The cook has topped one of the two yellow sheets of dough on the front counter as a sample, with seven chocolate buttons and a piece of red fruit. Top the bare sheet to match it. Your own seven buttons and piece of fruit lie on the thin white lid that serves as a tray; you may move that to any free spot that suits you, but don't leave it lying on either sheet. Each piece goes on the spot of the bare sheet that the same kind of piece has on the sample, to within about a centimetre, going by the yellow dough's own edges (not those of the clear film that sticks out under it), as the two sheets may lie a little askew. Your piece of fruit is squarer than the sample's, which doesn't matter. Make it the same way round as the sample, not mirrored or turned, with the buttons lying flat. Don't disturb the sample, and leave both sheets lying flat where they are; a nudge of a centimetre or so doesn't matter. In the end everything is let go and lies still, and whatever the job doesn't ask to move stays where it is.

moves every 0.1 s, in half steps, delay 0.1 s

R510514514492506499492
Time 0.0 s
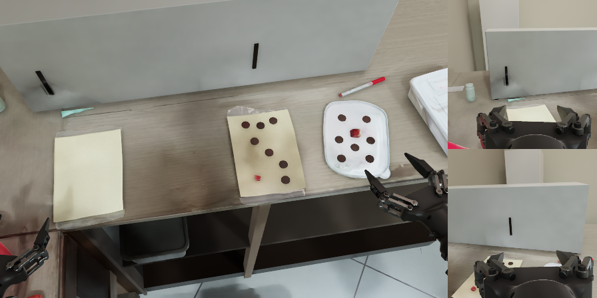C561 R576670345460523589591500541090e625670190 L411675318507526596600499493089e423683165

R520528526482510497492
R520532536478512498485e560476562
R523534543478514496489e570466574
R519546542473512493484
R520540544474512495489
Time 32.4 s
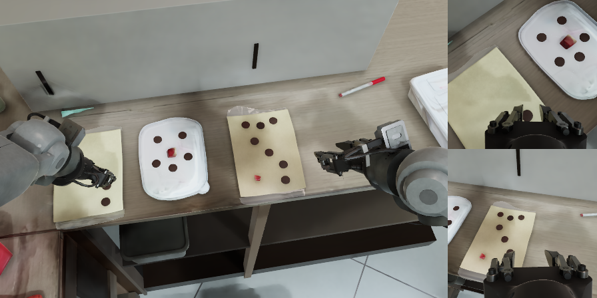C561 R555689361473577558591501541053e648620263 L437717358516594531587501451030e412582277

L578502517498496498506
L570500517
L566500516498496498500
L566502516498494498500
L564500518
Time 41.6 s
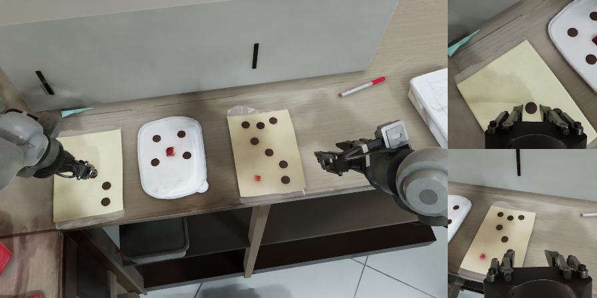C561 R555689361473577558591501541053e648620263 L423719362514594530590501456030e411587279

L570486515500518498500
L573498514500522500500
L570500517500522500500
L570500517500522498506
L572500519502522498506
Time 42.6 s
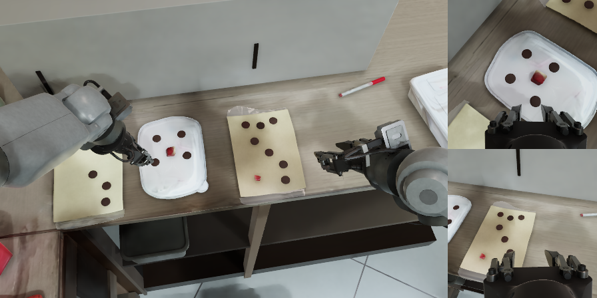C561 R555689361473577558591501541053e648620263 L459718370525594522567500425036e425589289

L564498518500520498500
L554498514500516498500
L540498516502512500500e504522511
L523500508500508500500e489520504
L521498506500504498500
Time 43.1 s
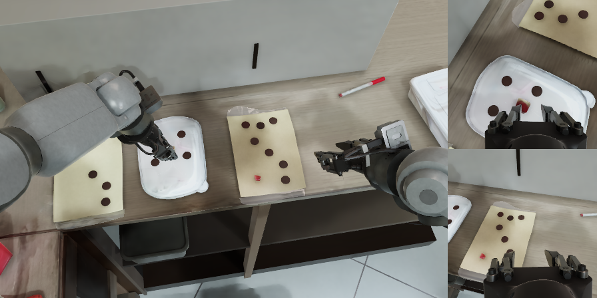C561 R555689361473577558591501541053e648620263 L471718373528594519555500417036e430593293

L519498508500506498500
L523498506500506498500
L517500505500504500500
L515500505500506500500e495514503
L515498505e491516502
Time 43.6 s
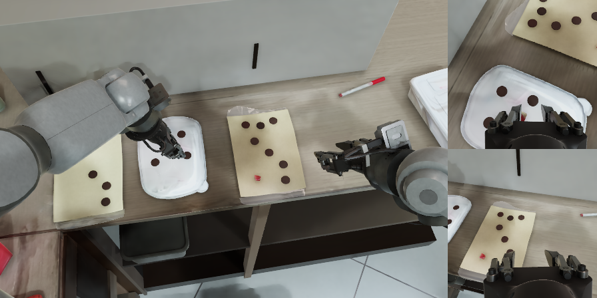C561 R555689361473577558591501541053e648620263 L476718374529594517551500414036e431595294

L515498505500502498500
L513498505500504500500
L507500503
L504498503
hold
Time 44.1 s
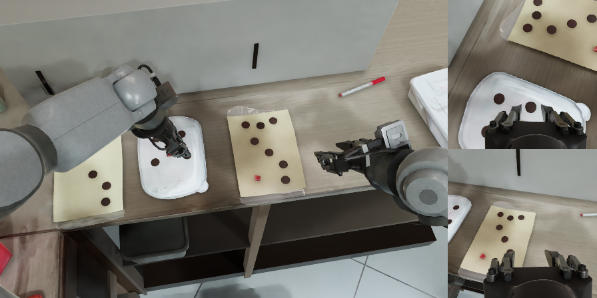C561 R555689361473577558591501541053e648620263 L478718375529594517549500413036e432598295

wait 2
L500514500500500498496
L500530500
L498532498
L498524500
L498514502e487520502
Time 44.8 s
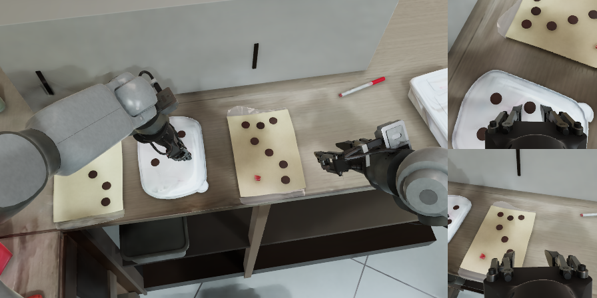C561 R555689361473577558591501541053e648620263 L478723375530594517549499413033e431600296

L498512502e486520499
L502506502
hold
L498504500500500502489
L498506500500500502489
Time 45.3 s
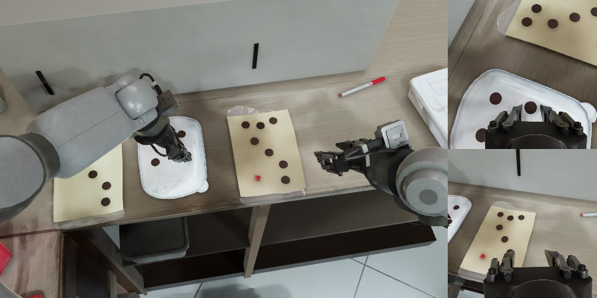C561 R555689361473577558591501541053e648620263 L478725375530594517549500413029e430603296

L498504500500500500483
L496504499500500500488e492506499
L496504499500500500492
L498504500500498500493
L498504500500498502493
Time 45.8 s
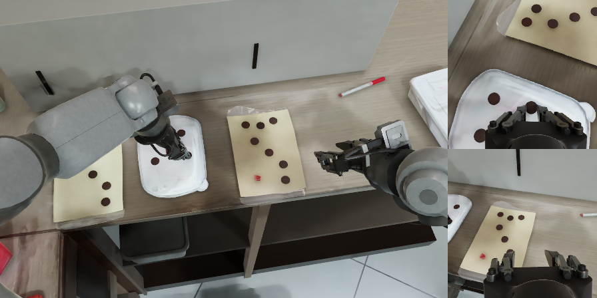C561 R555689361473577558591501541053e648620263 L479725375530594517549500413020e429603296

L498494498
L498484498
L500470498
L502458500
L504470501
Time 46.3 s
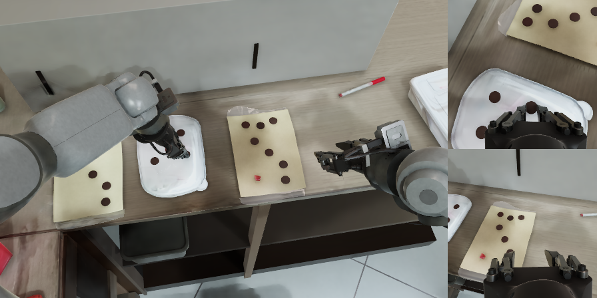C561 R555689361473577558591501541053e648620263 L477721375528594517549501413020e429602296

L506486501
L506496499e490506498
L506496499e490506498
L504496501
L502496500
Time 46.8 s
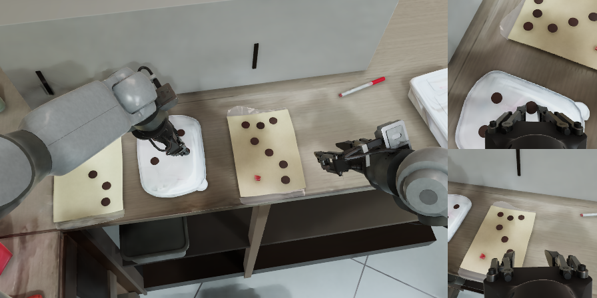C561 R555689361473577558591501541053e648620263 L478719375529594517550500413020e427600295

hold
L476498498
L450498497500496500490
L429498497500494500490
L430496495500494500490
L428496495500494500490
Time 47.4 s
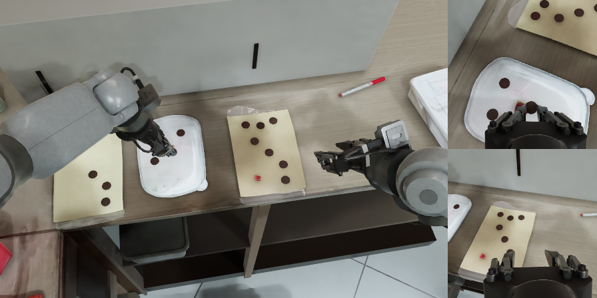C561 R555689361473577558591501541053e648620263 L466719374529594517552500415020e422600292

L430496495502494500490
L428498495502494500490
L428498495500494500490
L428498495
L425496498500494500490
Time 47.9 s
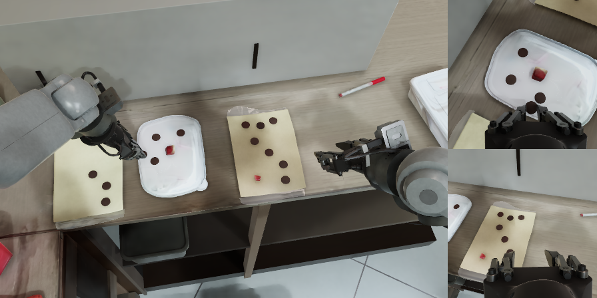C561 R555689361473577558591501541053e648620263 L448719372529594519556499417020e413599287

L425494498502492500490
L425494498502494502490
L427496497500494502490
L425496500500494500490e468514478
L423496500502494500490e464518475
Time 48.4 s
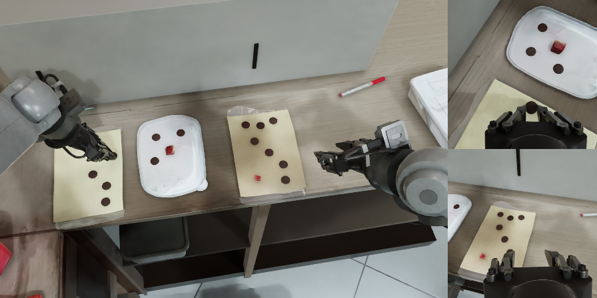C561 R555689361473577558591501541053e648620263 L430718370527594520560500420020e407600282

L429500499502492500490
L443500498
L456502498500496500490
L462510499
L470516498
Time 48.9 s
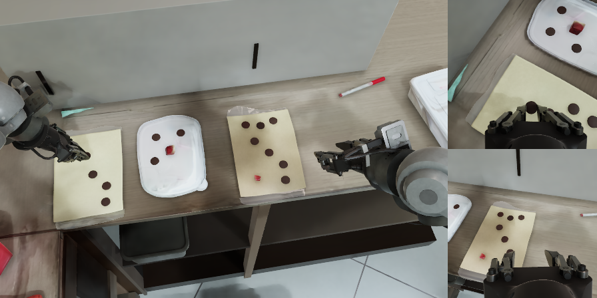C561 R555689361473577558591501541053e648620263 L417718370527594522563500423020e402603279

L474518497
L478514498
L482512499
L488512500
L494514499
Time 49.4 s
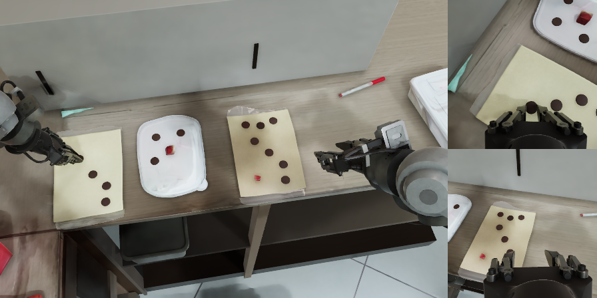C561 R555689361473577558591501541053e648620263 L413721370527594522564500423020e401605279

L496516499
L496516499e494518499
L498510502e493514497
L498504502500500500514
L498500502500500500512
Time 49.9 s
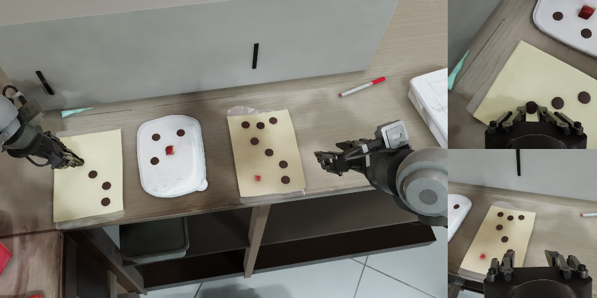C561 R555689361473577558591501541053e648620263 L412724370527594522563500423022e401608279

L498500502500500500508
hold
hold
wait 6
L500490500
L500480500
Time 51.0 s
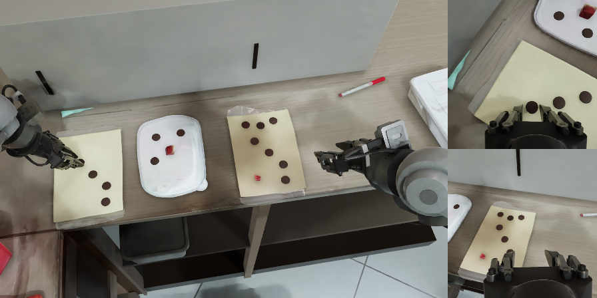C561 R555689361473577558591501541053e648620263 L412724370527594521563500422030e401607279

L514466501500498500500
L529460499
L553472502500492500500
L569488503500486498500
L584498497501486496505
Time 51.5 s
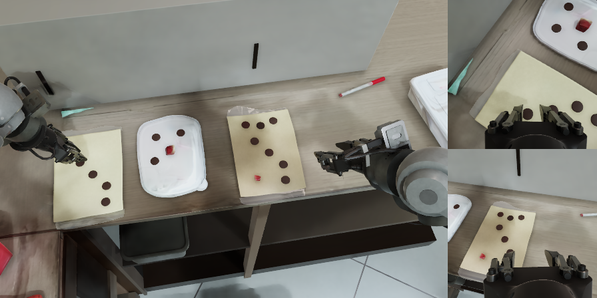C561 R555689361473577558591501541053e648620263 L419718370524594523568501427030e401603278

L582498499500486498505
L582498497498486498505
L582498499499486496500
L578500498499486496500
L578502496498486498500e527484517
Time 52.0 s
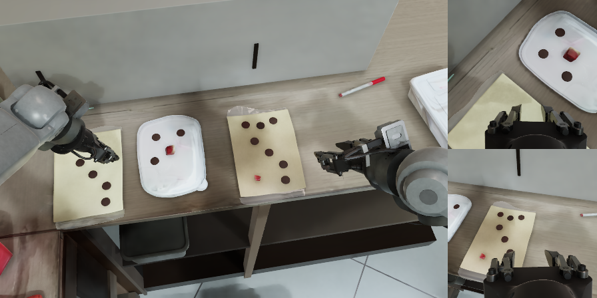C561 R555689361473577558591501541053e648620263 L437717371521594527578501437036e403601279

L574502496498486498500e533478520
L556500494498490500500
L542500496498490500500
L529500495
L527502495498496498500e532472514
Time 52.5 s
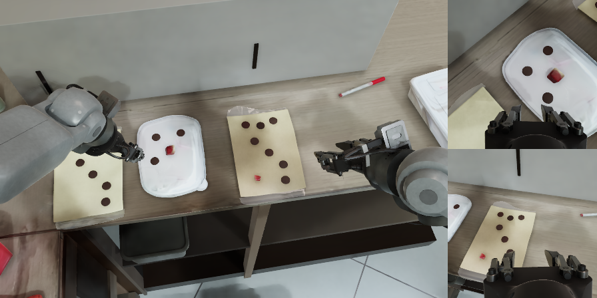C561 R555689361473577558591501541053e648620263 L451717372519594529583501444036e409598283

L523502494e542464516
L519498497500496502500
L514500499
L519502495498496498500
L519500495498496498500e538472513
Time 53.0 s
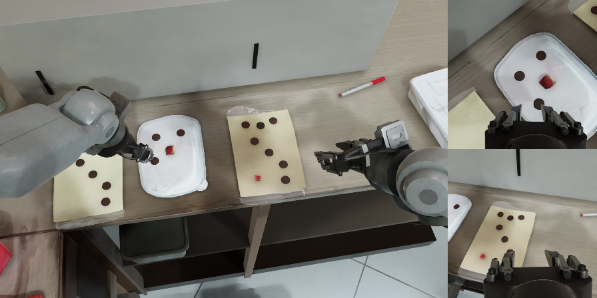C561 R555689361473577558591501541053e648620263 L455718372518594530585501447036e415594285

L519502495498496500500e546466515
L511498498500496502500
L505498497
L503500496
hold
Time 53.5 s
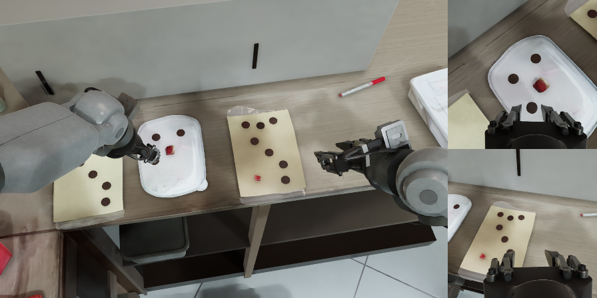C561 R555689361473577558591501541053e648620263 L458718371517594530585501448036e419592287

hold
L503514496498498498496
L503530496
L501534496
L500526498e518504512
L500514500e521496510
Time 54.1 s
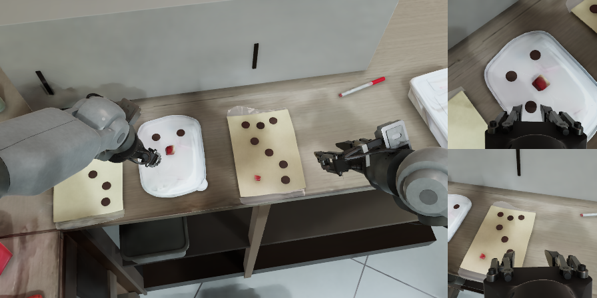C561 R555689361473577558591501541053e648620263 L458723371518594530586500449033e420594289

L498510498
L498504502
L500502502
L502504498500498500488
L502506498500498500488
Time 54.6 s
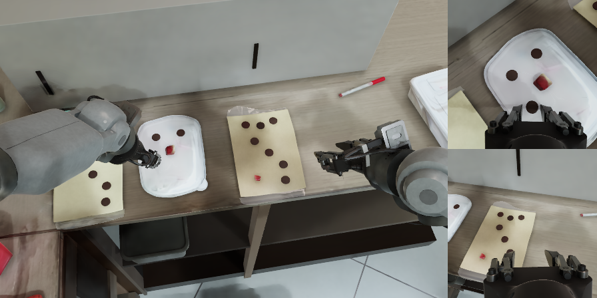C561 R555689361473577558591501541053e648620263 L458725371517594530586501449029e422593290

L503506496498500500483
L503504496498500500489e509496504
L501504496500500500493
L499504496500498500493
L499504494498498500493
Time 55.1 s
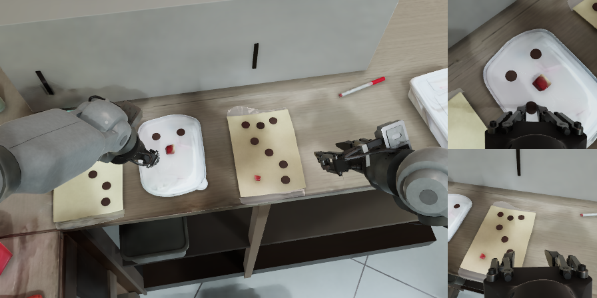C561 R555689361473577558591501541053e648620263 L458725372517594531586501449019e423593290

L499494496
L499484496
L500470498
L501458504
L501470504
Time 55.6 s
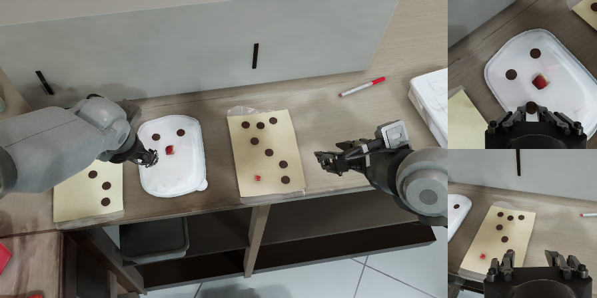C561 R555689361473577558591501541053e648620263 L458721370517594529586500449019e423591289

L503488505
L504496501
L504496503
L504496503
L504496503
L502498502
hold
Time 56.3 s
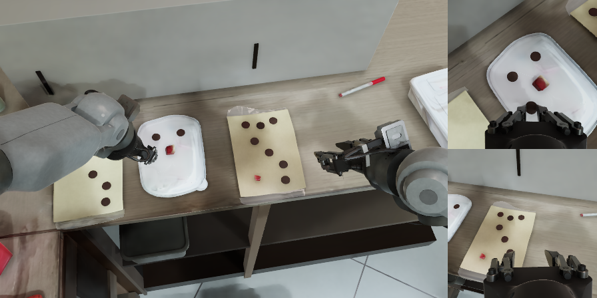C561 R555689361473577558591501541053e648620263 L458719371517594529586500449019e422590288

hold
L476496508
L451496513
L425498521
L423498522
L423500520
L421500520
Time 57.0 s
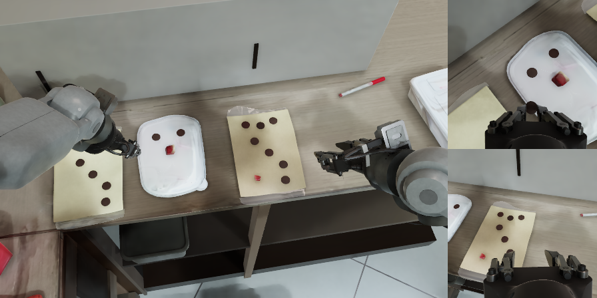C561 R555689361473577558591501541053e648620263 L444718374519594529586499449019e419591287

L421500520
L419500521
L421500520
L423502518e501516506
L432504516e502516509
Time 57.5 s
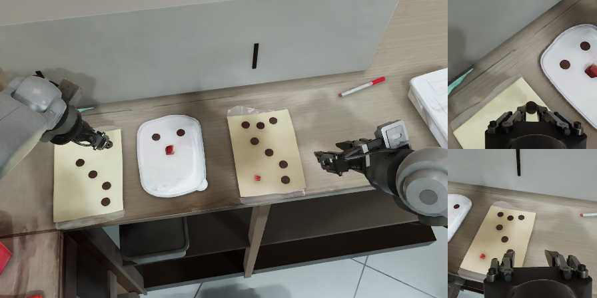C561 R555689361473577558591501541053e648620263 L427717379519594530586499449019e416595287

L447504512
L460512509
L464518506
L467520502
L473516503
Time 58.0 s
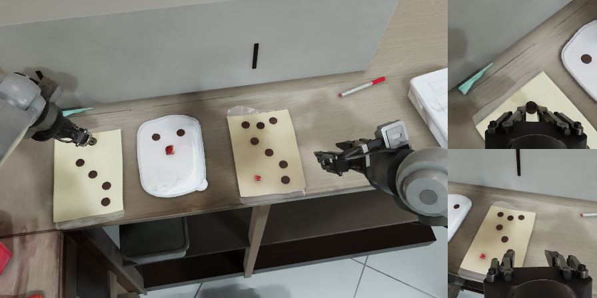C561 R555689361473577558591501541053e648620263 L419719382519594530586499450019e416599288

L477512502
L484514499
L488518498e509508508
L491520496e511508508
L496518497
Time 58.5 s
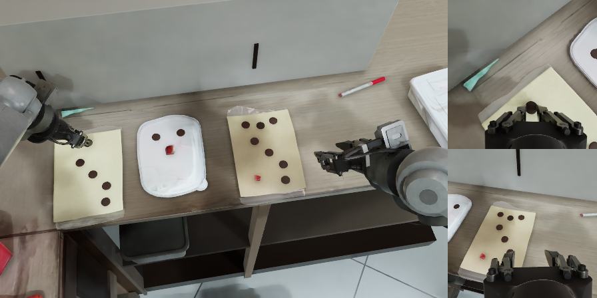C561 R555689361473577558591501541053e648620263 L416723382518594530586500449019e416601289

L496512499
L498506500500500500514
L498502500500500500512
L498502500500500502508
hold
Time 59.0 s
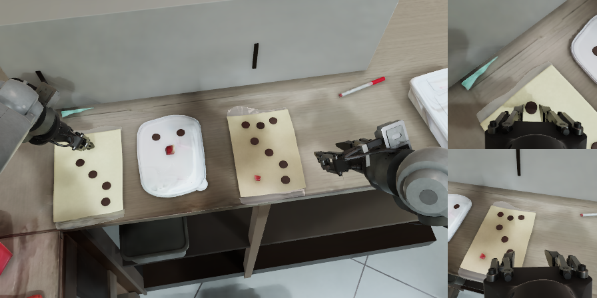C561 R555689361473577558591501541053e648620263 L416724382518594530586500449030e417602290

hold
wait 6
L500490500
L500480500
L516466503
L531458506
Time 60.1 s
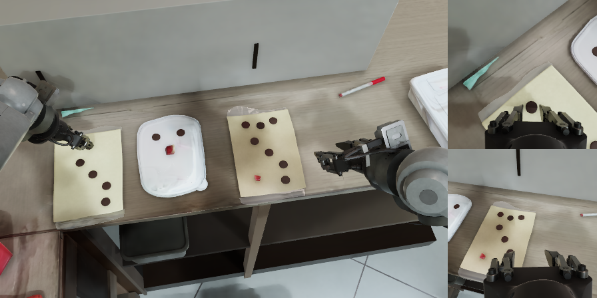C561 R555689361473577558591501541053e648620263 L416721382517594529586501449030e418600290

L555472510503502496500
L569488513505502495500
L573500510
L577498512505500497500
L577496514505500497506
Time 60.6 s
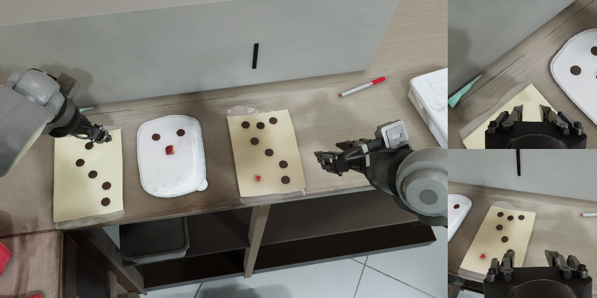C561 R555689361473577558591501541053e648620263 L432718385518593532586501449030e421596290

L575498510505502495506
L573498512505502497500e504502503
L572500509505500497500e503506505
L575500510505502497500
L574504508503502496500
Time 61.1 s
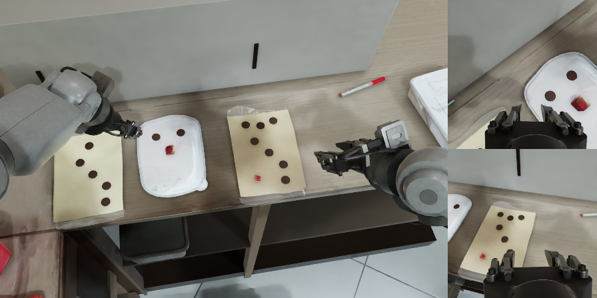C561 R555689361473577558591501541053e648620263 L449717388520591536586501449035e424596292

L577502510503500494500
L568502509503500496500
L558502507503502496500e501514506
L546500506e495514503
L522502504
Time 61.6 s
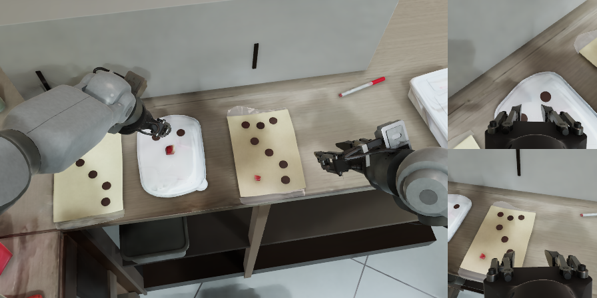C561 R555689361473577558591501541053e648620263 L466718390523589538586499449035e428598294

L517500505504500501500
L519498506
L528500501
L522498504
L518500503
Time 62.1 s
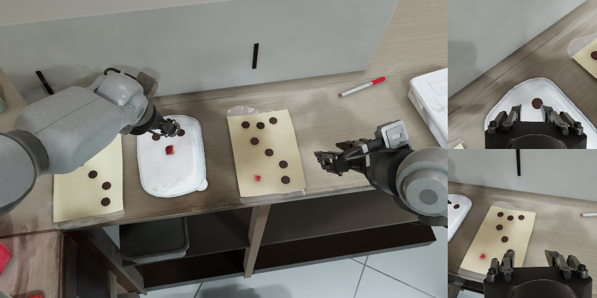C561 R555689361473577558591501541053e648620263 L470718391523589539586501449035e429599295

L515498505502500498500
L515500505e494510501
L516500503e494510501
L508500501
L499498504
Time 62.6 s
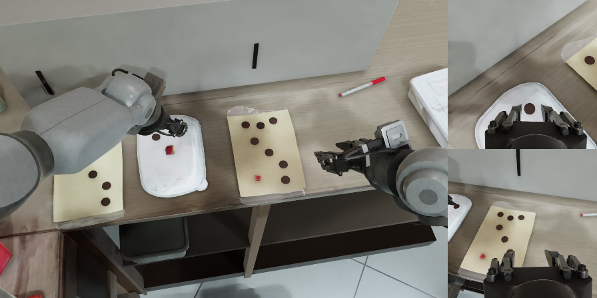C561 R555689361473577558591501541053e648620263 L474718391524588540586499449035e429600295

L497500504
L497500504
L497500504
L497498504
hold
hold
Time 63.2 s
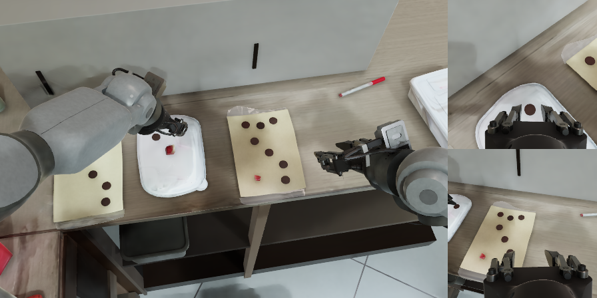C561 R555689361473577558591501541053e648620263 L474718392524588540586500449035e429601296

hold
L498516500
L496530499
L498532500
L498524500
L500516502e492516500
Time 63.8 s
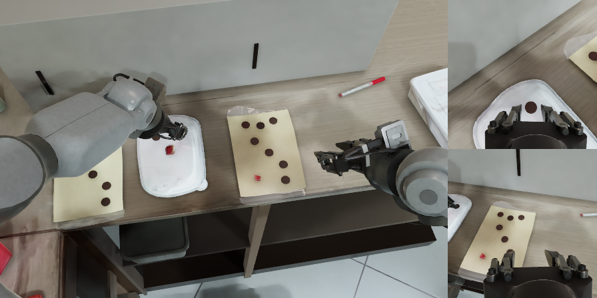C561 R555689361473577558591501541053e648620263 L473723391524588540586500449035e429604296

L498512502e492516500
L500506500
hold
L500504500500500498486
L500506500500500498486
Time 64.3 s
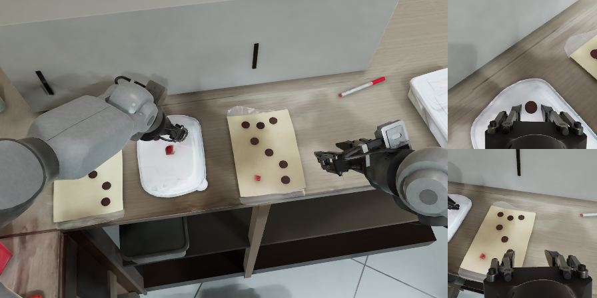C561 R555689361473577558591501541053e648620263 L474724392524588540586500449031e429606297

L498504500500500500481
L496504499500500502488
L496504499500500502493
L496502499500500500493
L498502498500500500493
L498494498
L498484498
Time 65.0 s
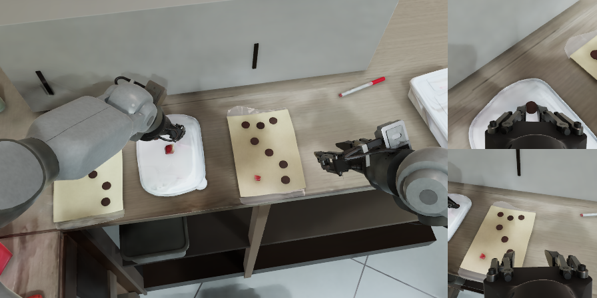C561 R555689361473577558591501541053e648620263 L473725392524588540586500449020e428605296

L498470498
L502458502
L504470503
L506486501
L505496497
